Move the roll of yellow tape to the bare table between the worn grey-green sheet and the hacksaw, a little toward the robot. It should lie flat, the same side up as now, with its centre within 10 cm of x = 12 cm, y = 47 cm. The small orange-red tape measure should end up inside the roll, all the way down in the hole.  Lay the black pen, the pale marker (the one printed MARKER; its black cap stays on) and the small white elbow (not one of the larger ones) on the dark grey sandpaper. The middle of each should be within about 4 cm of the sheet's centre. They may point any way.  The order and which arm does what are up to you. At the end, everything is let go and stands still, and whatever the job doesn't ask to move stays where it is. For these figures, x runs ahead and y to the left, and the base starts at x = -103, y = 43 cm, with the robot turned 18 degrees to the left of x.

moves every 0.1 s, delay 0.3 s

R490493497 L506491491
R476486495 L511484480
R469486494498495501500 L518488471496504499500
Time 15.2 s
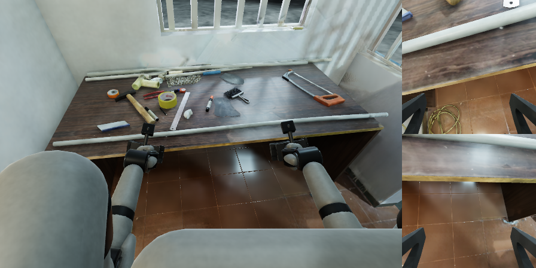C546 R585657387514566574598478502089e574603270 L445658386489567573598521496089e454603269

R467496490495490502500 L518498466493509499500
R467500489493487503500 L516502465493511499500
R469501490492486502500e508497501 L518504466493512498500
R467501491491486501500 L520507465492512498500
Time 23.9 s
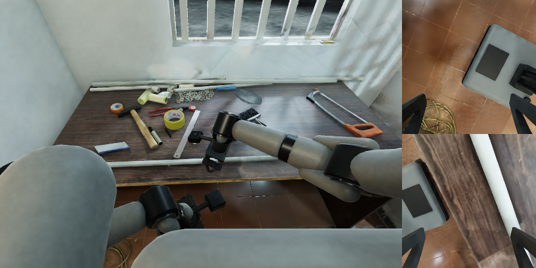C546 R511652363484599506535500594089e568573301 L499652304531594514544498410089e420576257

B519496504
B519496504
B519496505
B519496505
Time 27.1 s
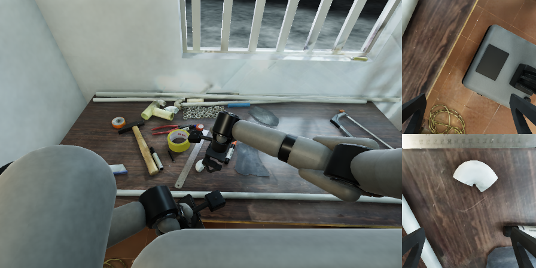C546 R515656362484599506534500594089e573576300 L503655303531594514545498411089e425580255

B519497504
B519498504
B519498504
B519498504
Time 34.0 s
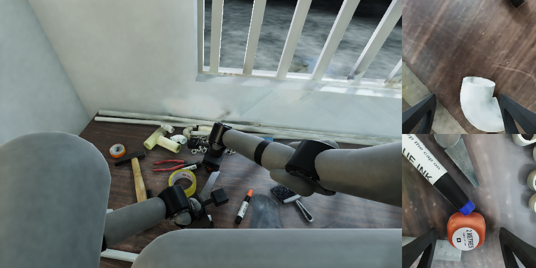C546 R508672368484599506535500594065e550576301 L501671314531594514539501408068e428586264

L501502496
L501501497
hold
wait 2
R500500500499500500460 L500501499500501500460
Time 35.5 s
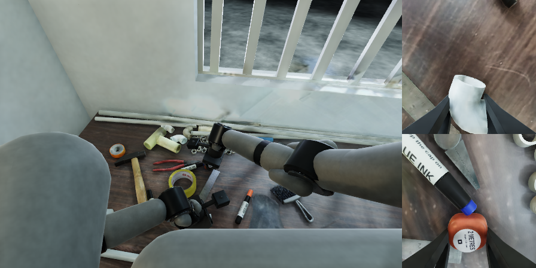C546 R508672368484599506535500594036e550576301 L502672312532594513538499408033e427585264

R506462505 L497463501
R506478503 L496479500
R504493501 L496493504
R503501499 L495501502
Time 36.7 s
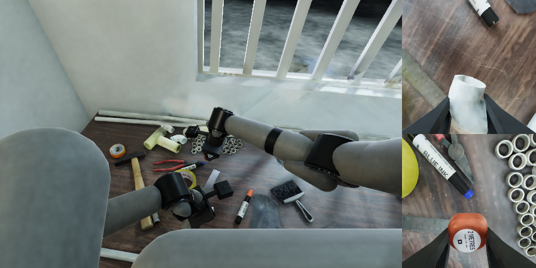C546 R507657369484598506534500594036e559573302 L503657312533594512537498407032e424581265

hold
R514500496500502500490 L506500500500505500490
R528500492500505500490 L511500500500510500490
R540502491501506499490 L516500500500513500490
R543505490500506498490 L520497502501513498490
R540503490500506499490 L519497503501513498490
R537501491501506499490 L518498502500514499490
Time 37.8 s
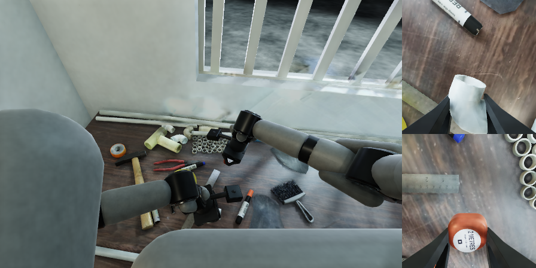C546 R527656362484599507545501589036e577575295 L509657312533594503514498401032e427576274

R538502491501506499490 L518498501500513499490
R537501489500505499490 L518498500500514499490
R538501489501505499490 L518498499500514499490
R538501491501506499490 L517499499501514500490
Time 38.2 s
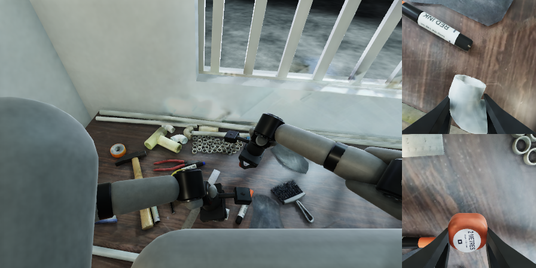C546 R542656358485599508552501586036e588576289 L515657312534594498497499400032e430574279

R538502490501506499490 L518499499501514500490
R537502489501506499490 L519499498500514499490
R536501490501505500490 L518498499500514499490
R536501490501505500490 L517499498500515500490
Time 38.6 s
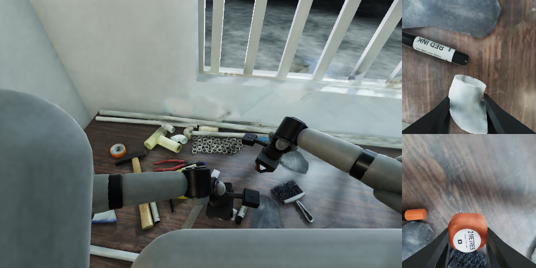C546 R556656354486599509558501581036e597575282 L521657312533594492480499402032e434572284

R536500490501505499490 L517499497500515500490
R536501490501505499490 L517499498500514500490
R536501490501505499490 L517499498500514500490
R537501490501505499490 L516499497500515500490
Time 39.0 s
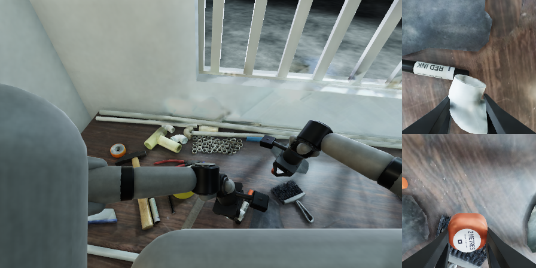C546 R570656350487599510565501576036e604573275 L526657312532594487463499407032e438571288

R536501489501505499490 L516499497500515500490
R536501489501505499490 L516499498500514500490
R535501489500505499490 L516500497500514500490
R536501490500505499490 L516500497500515500490
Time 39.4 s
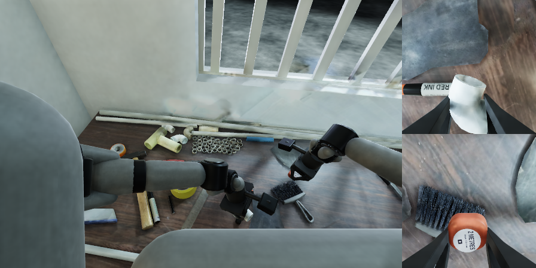C546 R584656346488599512571500571036e610570269 L532657312529594481448499415032e443570292

R535501491501505499490 L515501496500515500490
R537501490501505499490 L515501497500515500490
R538502488500505499490 L515502496500515501490
R538501488500505499490 L515503497500514501490
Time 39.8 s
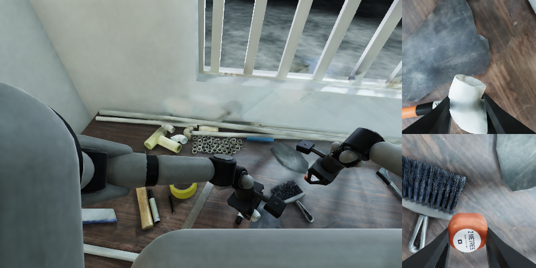C546 R597655342488598513575501566036e615566264 L538657312526594476434500425032e449570295

R538501489501505499490 L515505497500515500490
R538501489501506499490 L513507497500515500490
R538506489500506498490 L510510497500514501490
R536509490500505498490 L508511496500514501490
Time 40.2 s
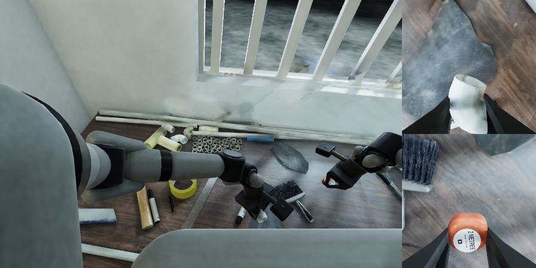C546 R611655338489598514580501560036e618562260 L543658312522593472422500438032e456571298

R520506494 L505507496500509501490
R511513495500502500490 L503509497500506500490
R507518499501503501490 L501513497500505500490
R508521498500503500490 L500515497500505501490
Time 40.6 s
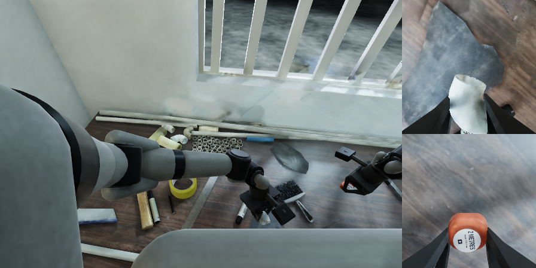C546 R625657334492599514585499553036e619560258 L546662312516594469412499452032e462572299

R501519498 L501511496500503501490
R498514501 L503508497
R498511502 L503507497
R498510502 L502506497
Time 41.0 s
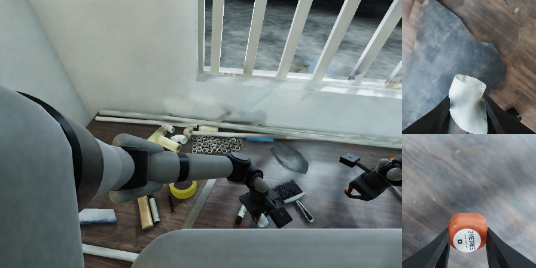C546 R629663333492599514587499550036e618563257 L546666312514594468410499456032e465574299

R498509501 L502505497
R498508502 L502505498
R499507503 L502505499
R499507503 L503505499
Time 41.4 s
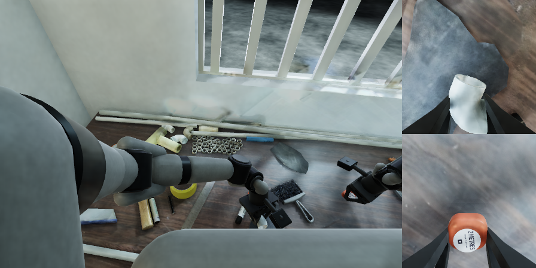C546 R629668332492599514587500549036e617567258 L546669311513594468410498456032e466575298

R498504503 L504503498
R498500503 L503501497
R499499503 L503500498
R500499503 L502501498
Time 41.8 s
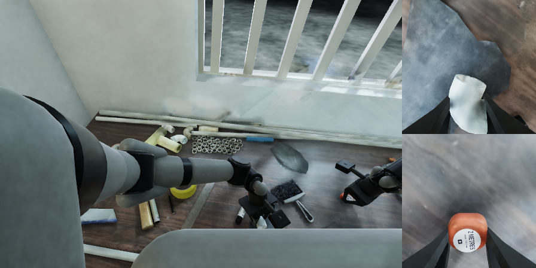C546 R629671332492599514587500549036e616570258 L546670311513594468410497456032e467576298

R500499503 L502500498
R499499503 L503500498
R500499503 L502500498
R501499502 L501500498
L500501499
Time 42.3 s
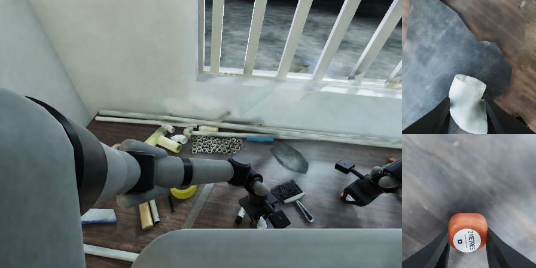C546 R629671332492599514587500550036e615570258 L546671311513594468410498456032e467576298

hold
hold
hold
hold
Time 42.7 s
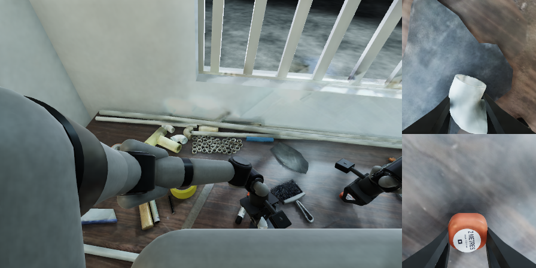C546 R629671333492599514587500550036e615570258 L546670311513594468410498457032e467576298

L503500499500501499490
L505500497
L507500496500501500490
L507500497500501500490
L505501498
L501502499
L499502500
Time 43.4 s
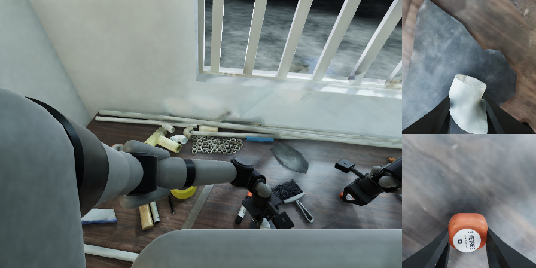C546 R629671333492599514587500550036e615570258 L549670310514594468409500459032e468576298

L498501500
L498501500
L498501501
L498501501
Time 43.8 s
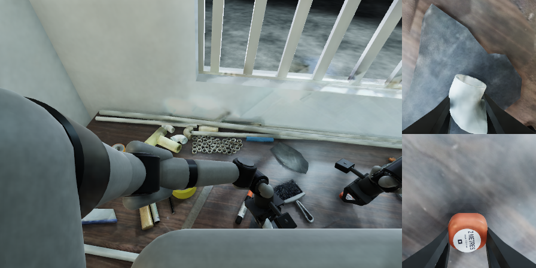C546 R629671333492599514587500550036e615570258 L550670309514594468409500459032e469577298

hold
hold
R500501500500500500526 L499501500500500500518
R500501500500500500526 L499501500500500500518
R499500500501500500524 L499501500500500500517
R500500500500500500505
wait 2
R501501498
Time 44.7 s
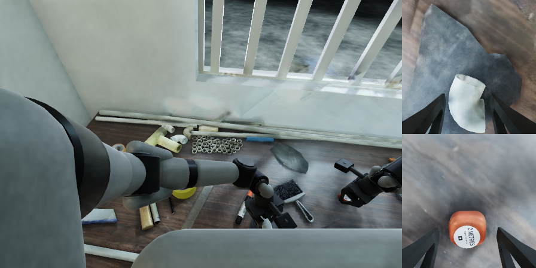C546 R629671333492599515586499550060e615570258 L550670309514594468409500459048e469577298

R501498498 L498486505
R501495498 L496472510
R501493499 L488466513502501501500
R501493498 L481469516504501503500
R501494497 L470480513504501503500
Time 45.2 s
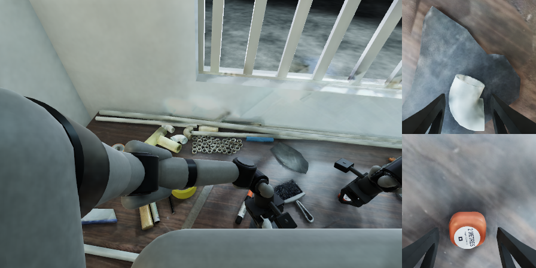C546 R629670333492599515586499550060e616570258 L550668309515593468408501460048e468576298

R502494497 L464486511504501503500
R502494498 L459494508503501503500
R502494498 L460495508503501502500
R501494498 L462496507504501502500
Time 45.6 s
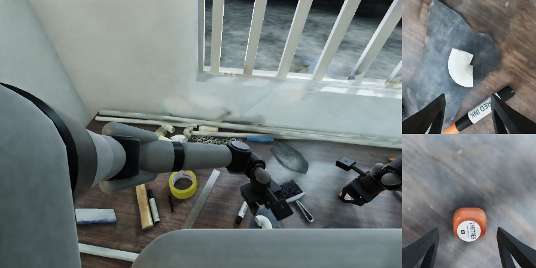C546 R628668333491598515586500551060e617567258 L543657315512595473408501462048e460568301

R502494498 L463496506504501501500
R502494498 L464496507504502501500
R502494498 L462496509505502502500
R502494498 L462496509505502502500
